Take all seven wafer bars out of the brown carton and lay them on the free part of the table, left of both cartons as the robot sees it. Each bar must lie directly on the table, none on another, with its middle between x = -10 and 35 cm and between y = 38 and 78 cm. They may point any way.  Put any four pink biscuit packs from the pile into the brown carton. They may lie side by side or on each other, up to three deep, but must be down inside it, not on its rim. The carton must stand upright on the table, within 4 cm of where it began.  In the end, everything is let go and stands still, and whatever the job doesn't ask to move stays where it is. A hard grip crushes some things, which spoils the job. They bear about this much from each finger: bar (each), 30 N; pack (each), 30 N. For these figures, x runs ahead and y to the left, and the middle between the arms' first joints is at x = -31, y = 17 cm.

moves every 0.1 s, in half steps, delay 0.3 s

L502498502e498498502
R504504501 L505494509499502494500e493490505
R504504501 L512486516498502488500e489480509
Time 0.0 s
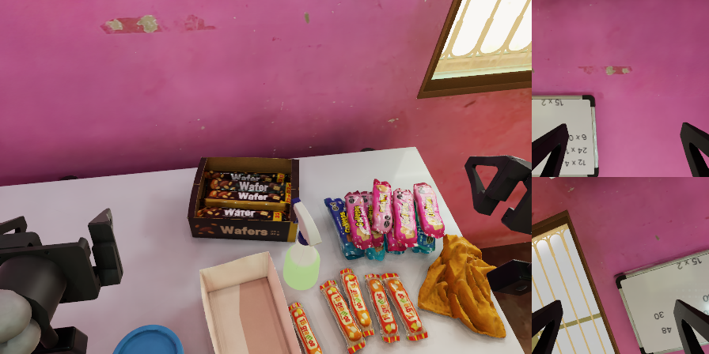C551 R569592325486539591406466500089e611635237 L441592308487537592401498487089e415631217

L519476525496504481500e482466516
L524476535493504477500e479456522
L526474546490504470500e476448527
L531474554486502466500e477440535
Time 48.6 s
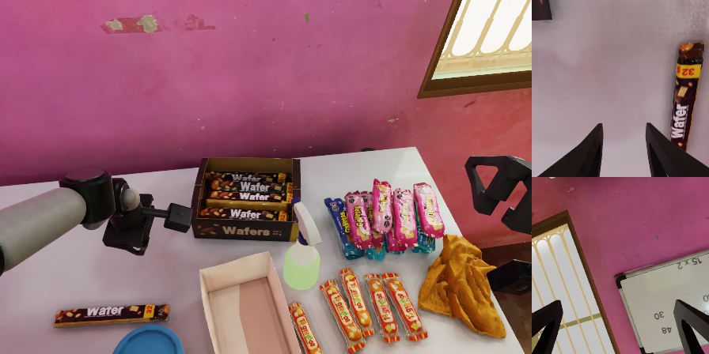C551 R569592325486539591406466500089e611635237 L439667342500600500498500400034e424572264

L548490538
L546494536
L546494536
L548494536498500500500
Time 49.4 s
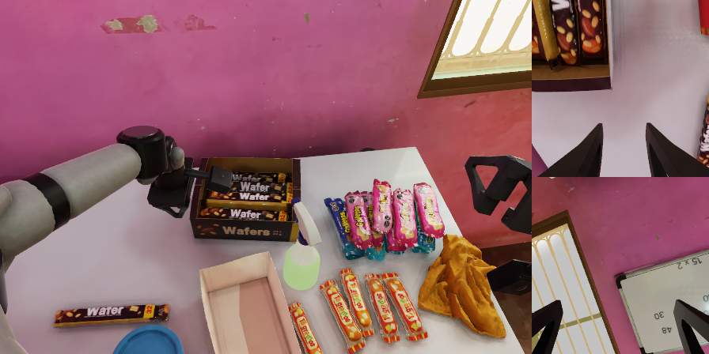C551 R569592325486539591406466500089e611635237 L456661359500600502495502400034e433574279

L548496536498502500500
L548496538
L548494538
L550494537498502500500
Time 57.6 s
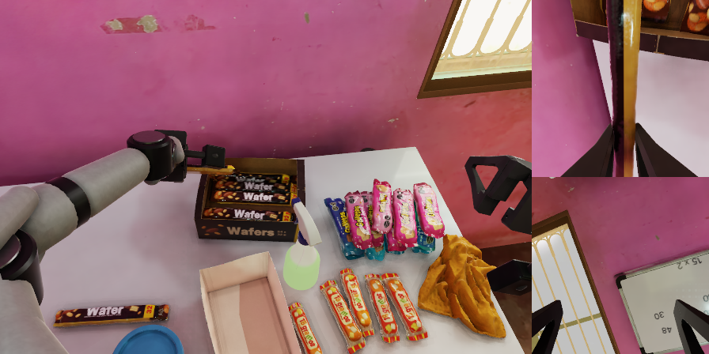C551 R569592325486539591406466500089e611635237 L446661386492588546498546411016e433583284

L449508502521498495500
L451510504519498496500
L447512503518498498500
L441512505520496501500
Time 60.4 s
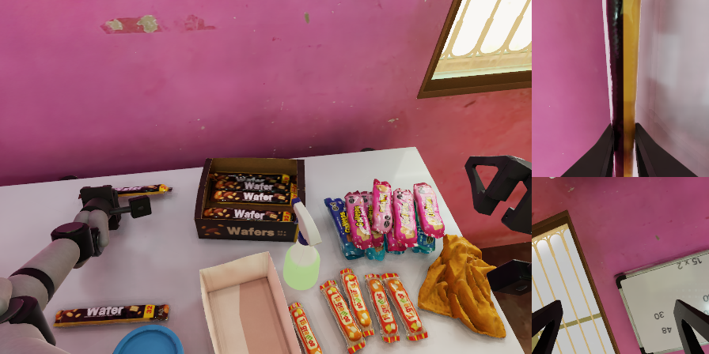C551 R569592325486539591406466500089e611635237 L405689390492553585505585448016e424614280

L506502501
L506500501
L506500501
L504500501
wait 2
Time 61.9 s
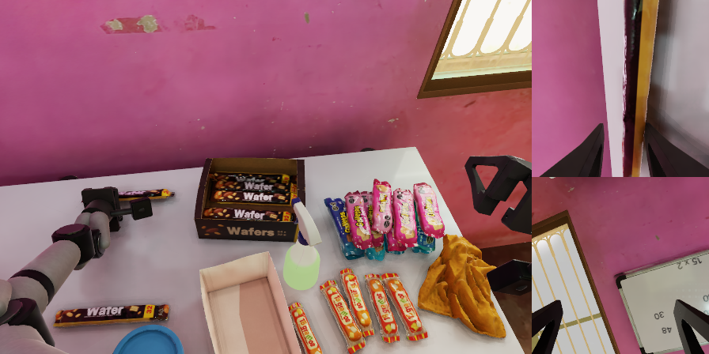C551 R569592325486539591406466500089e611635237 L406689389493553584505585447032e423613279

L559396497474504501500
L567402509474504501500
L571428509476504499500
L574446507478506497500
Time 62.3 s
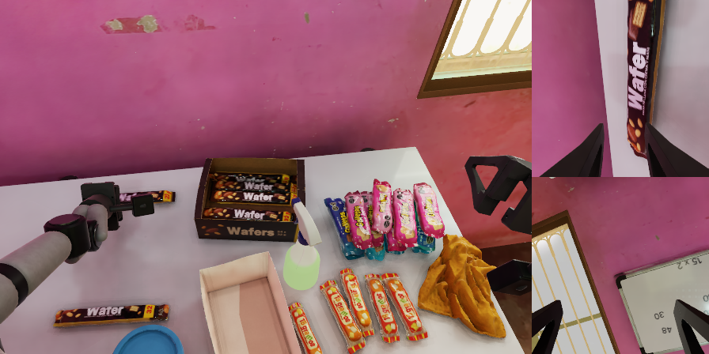C551 R569592325486539591406466500089e611635237 L411679382494566575504575434032e419600274

L574470505482506498500
L574484505484504500500
L574492505484504500500
L574490505484506498500
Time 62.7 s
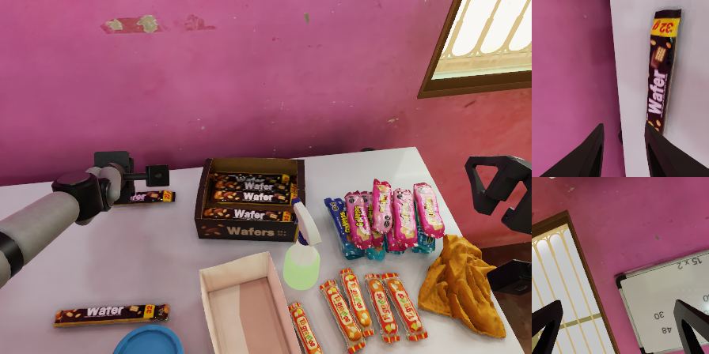C551 R569592325486539591406466500089e611635237 L423665384495577563503563423032e421589273

L574486505486504498500
L570488505486504498500
L574488505484506498500
L572490505484504498500
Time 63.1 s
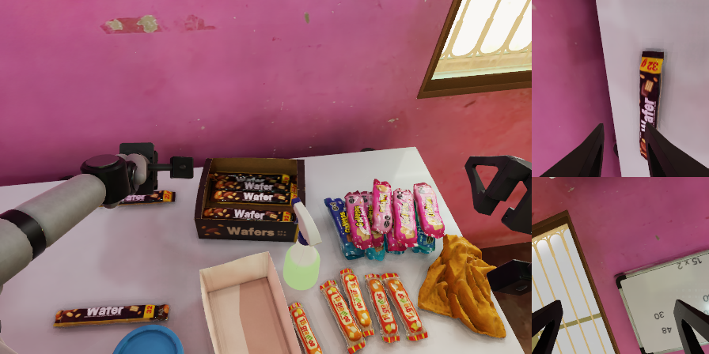C551 R569592325486539591406466500089e611635237 L435664384496584554502554416032e425587277

L570488507486502500500
L563486508486502500500
L563484508486502498500
L563484508486502498500
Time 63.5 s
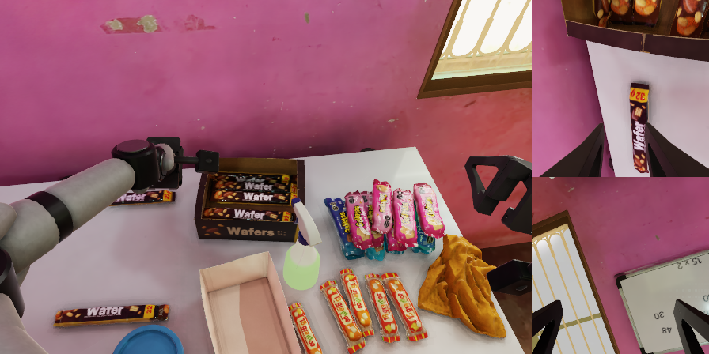C551 R569592325486539591406466500089e611635237 L448663383498590544500544410032e429585282

L564486506486502498500
L566486506486502498500
L568486507486504500500
L568486507484504500500
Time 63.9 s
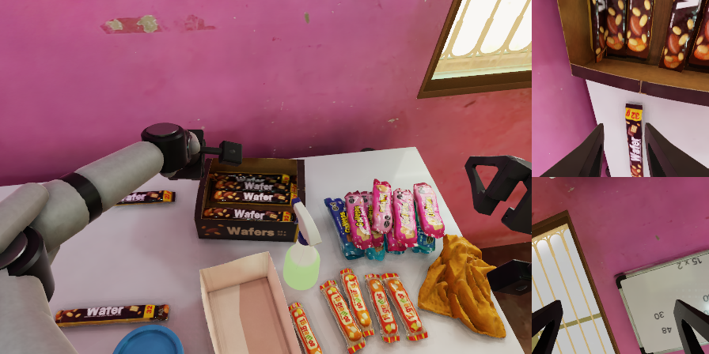C551 R569592325486539591406466500089e611635237 L460661384499594534499534406032e435585287

L566486506486502500500
L560486508488502500500
L542490505492502499500
L531498506494502499500
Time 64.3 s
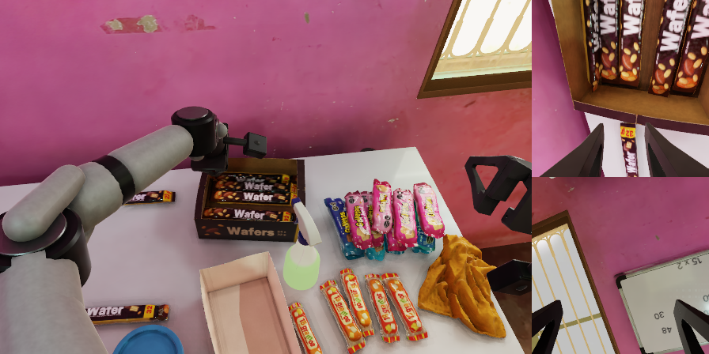C551 R569592325486539591406466500089e611635237 L472659385500597523498523403032e443585292

L528506504494502499500
L524508503494500501500
L522514501
L514518500
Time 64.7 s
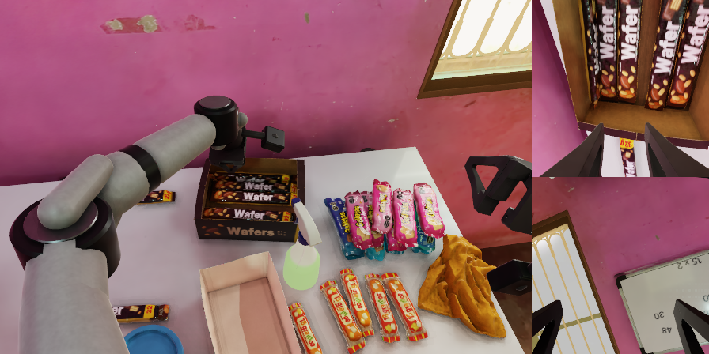C551 R569592325486539591406466500089e611635237 L479658386500598518497518402032e449585295

L502518500
L498516502
L499516504
L501516504
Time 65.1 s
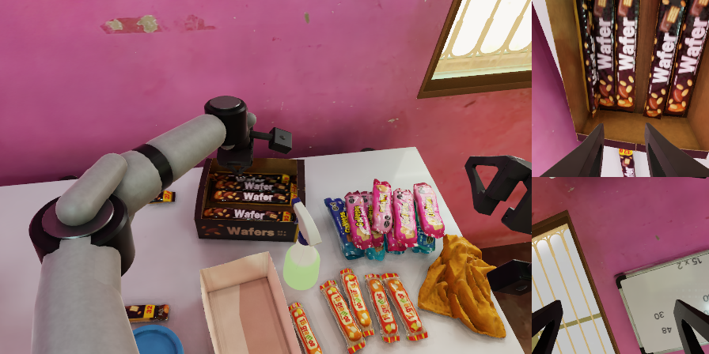C551 R569592325486539591406466500089e611635237 L483660385500599515496515401032e452586297

L502510502
L502504502
hold
hold
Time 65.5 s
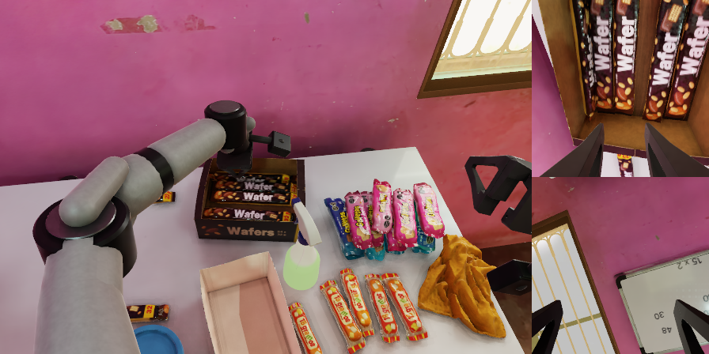C551 R569592325486539591406466500089e611635237 L482663385500599515497515401032e452588297

hold
hold
hold
hold
hold
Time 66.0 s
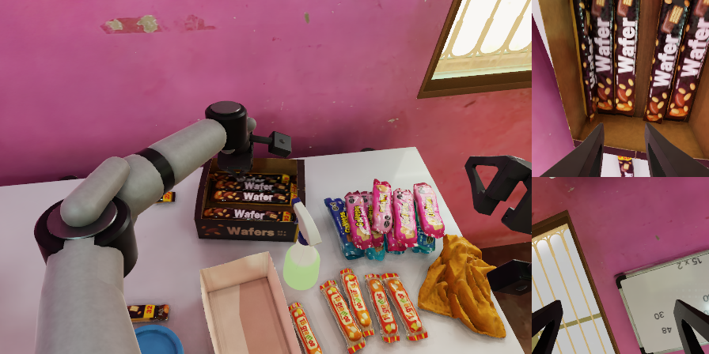C551 R569592325486539591406466500089e611635237 L483663386500599515497515401032e452588297

L498510502
L498522502
L496544501
L498558500498502498500
L498566500
L500566500496504499500
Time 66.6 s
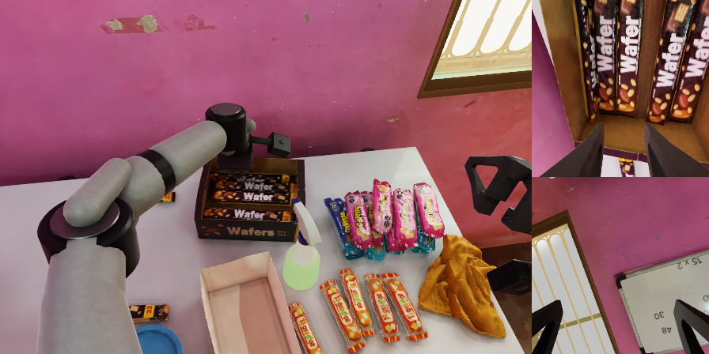C551 R569592325486539591406466500089e611635237 L482665387500599516498516401032e452589298

L502564500
L504562501
L506562503
L505560505
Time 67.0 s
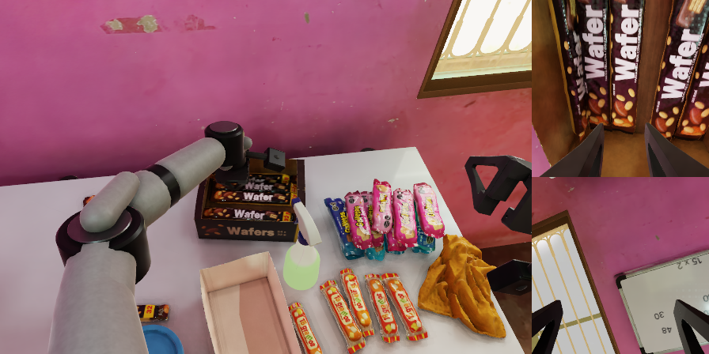C551 R569592325486539591406466500089e611635237 L480677387499599515497515401032e454596300

L510548501
L512536498
L507516493
L500514482
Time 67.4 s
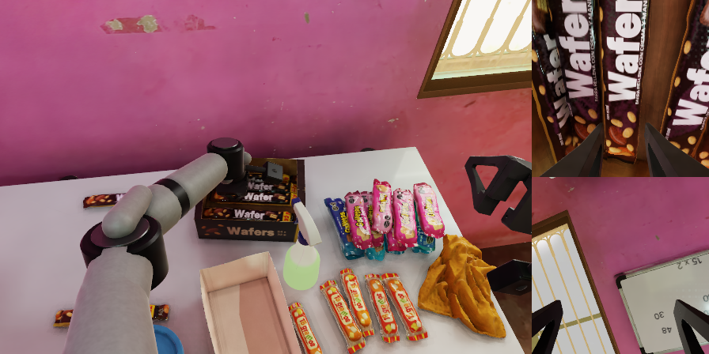C551 R569592325486539591406466500089e611635237 L479689388499599514497514401032e457603301

L501508476
L494508471
L494506471
L492506471
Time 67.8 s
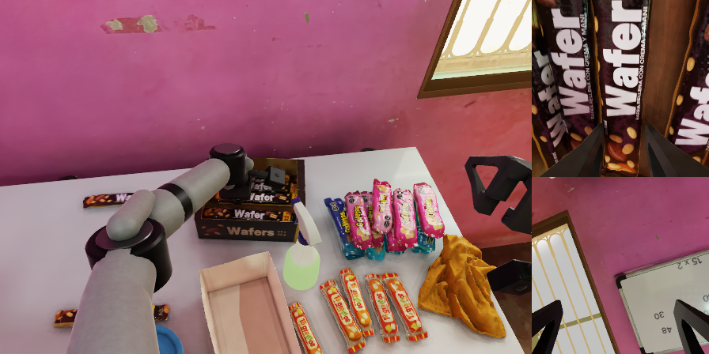C551 R569592325486539591406466500089e611635237 L481691388500599516496516401033e457604301

L493490479
L496474487
L501464504496494499507
L512458520498490500507
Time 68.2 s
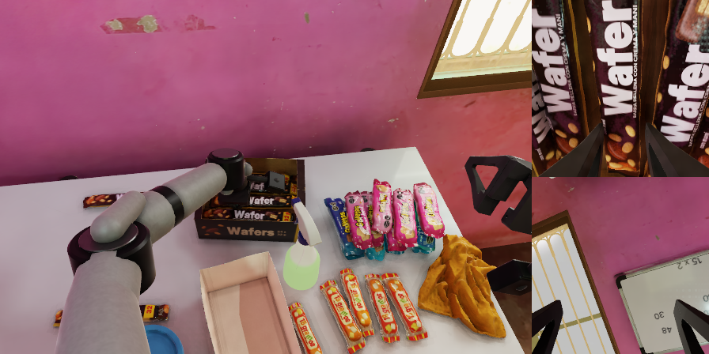C551 R569592325486539591406466500089e611635237 L480691384501599516496516401033e453603300

L508482515498492500505
L514500504
L506514497
L499512496
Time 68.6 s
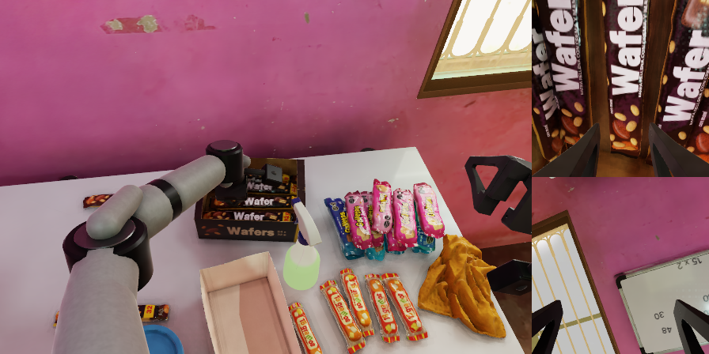C551 R569592325486539591406466500089e611635237 L479686385499599515501515401039e453601300

L499508496
hold
hold
L502508498492500499500
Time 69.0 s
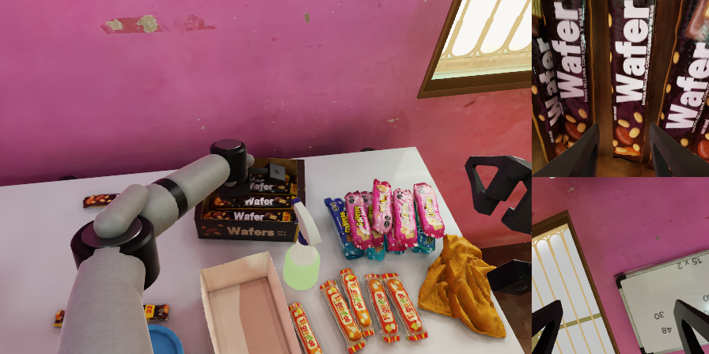C551 R569592325486539591406466500089e611635237 L480687385499599514501514401039e455601301

L500516500488500498500
L504530501490500499500
L510540499
L513530496496502498495
L511522491496504498495
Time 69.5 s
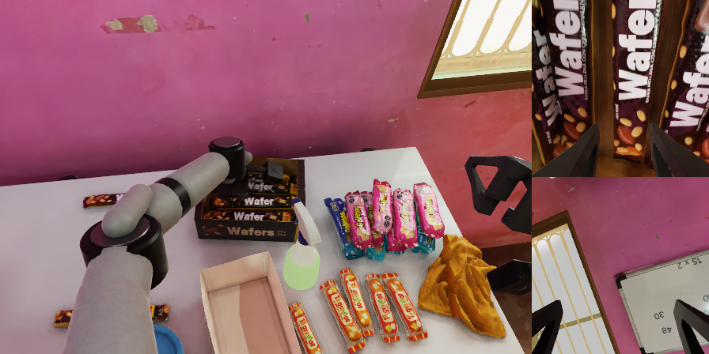C551 R569592325486539591406466500089e611635237 L479688386499599511502511401039e457602301

L509518489496502498493
L509518489496502498493
L507518489496502498493
L507518489496502498493
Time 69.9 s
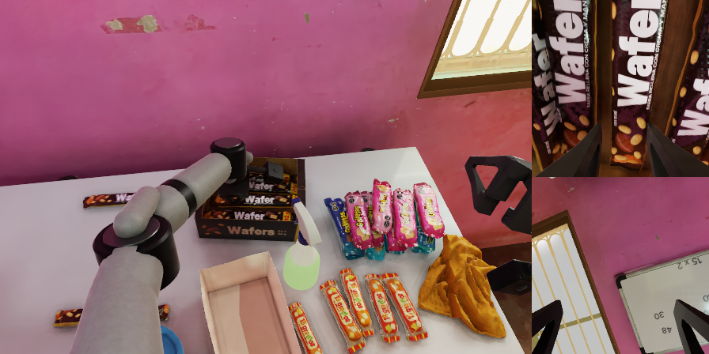C551 R569592325486539591406466500089e611635237 L479690387499599510502510401035e459604302

L507518491496502498493
L507518491498502498493
L507518489496502498493
L505516491498502500493
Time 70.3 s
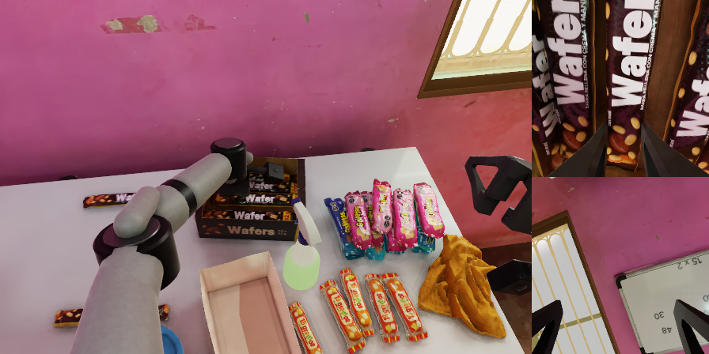C551 R569592325486539591406466500089e611635237 L480690387499599510502510401025e459604302

L503518488496502499493
L505516489496502499493
L505516489496502499495
L505516491498500500495
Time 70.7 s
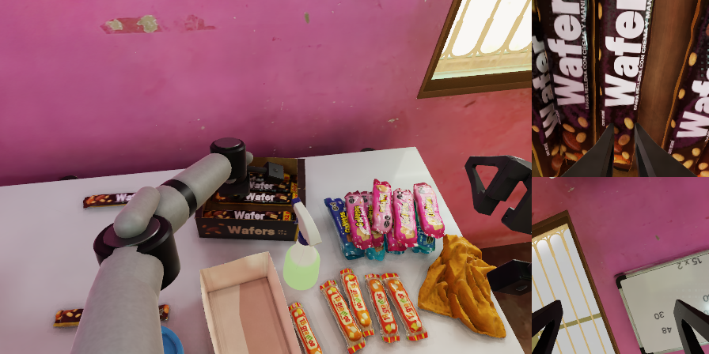C551 R569592325486539591406466500089e611635237 L480690387500599510502510401015e459604302

L505516491498500498495
L505516489496502498495
L503516490
L503516488
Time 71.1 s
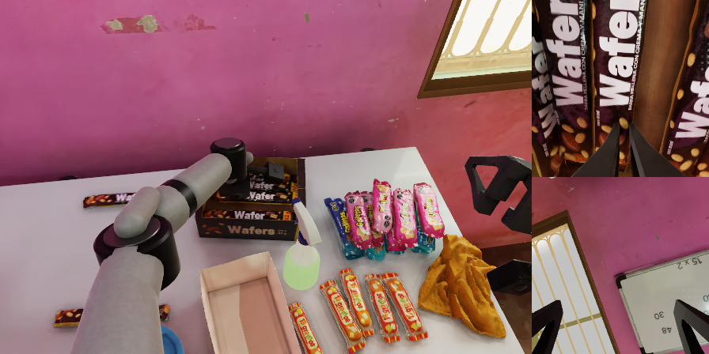C551 R569592325486539591406466500089e611635237 L480690387500599510502510401004e459604302

L503516490
L503516490
L501506490497502506500
L501496490497500512500
L501484490495500520500
L501472492497500522500
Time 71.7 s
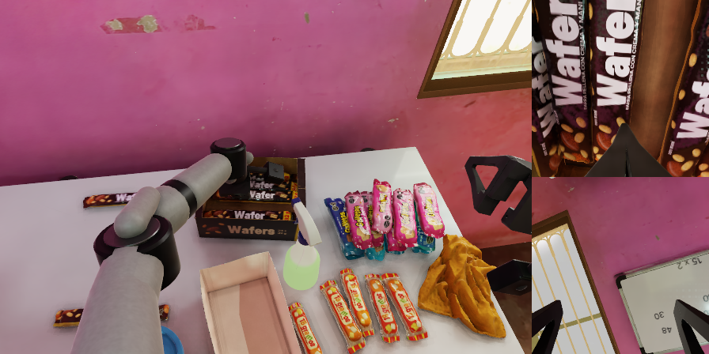C551 R569592325486539591406466500089e611635237 L480690388499599511502511401000e460604302

L506460501501502524500
L507452509503502525500
L517454506501502524500
L516458504501500526500
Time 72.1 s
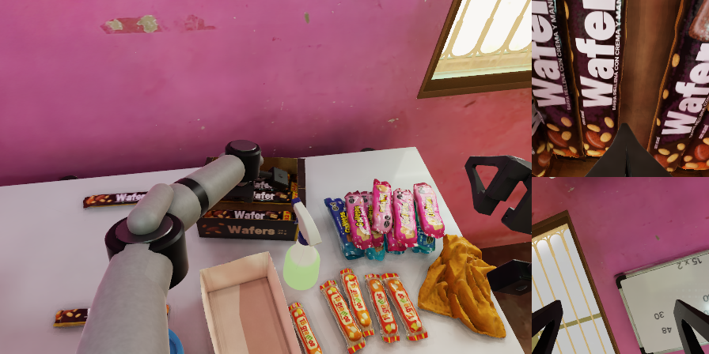C551 R569592325486539591406466500089e611635237 L479689385487599507501508400000e463603303

L512456503500500528500
L515452506500500528500
L513466506502500516500
L512482503
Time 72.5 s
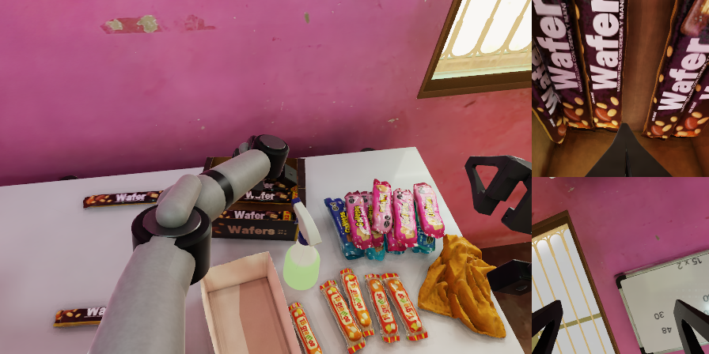C551 R569592325486539591406466500089e611635237 L481682385469595507499507400000e471599303

L502492502
L494492501
L496492501
L496492501
